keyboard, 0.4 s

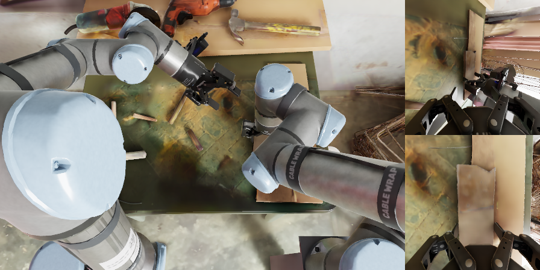R 159 815 336, 12 99 -1, 99 -12 -12, 88. L 42 702 406, 75 59 -32, 61 -79 -1, 88. Camera 839, -4 92 40, 100 4 0

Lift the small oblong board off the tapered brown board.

R> d1 f2 j3
